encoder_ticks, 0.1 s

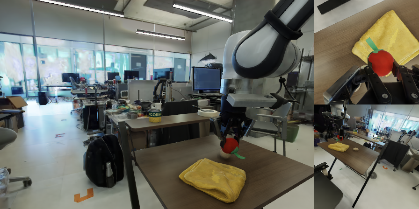R joints 17 35 -5 -110 3 145 30, 610 129 129, 0 0 -100, 34 94 0, 41. Camera 275 550 345, 90 -41 -17, -41 -91 2
2241,2442,1988,792,2080,3699,2391,41

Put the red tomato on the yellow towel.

2239,2470,1989,810,2082,3711,2389,0
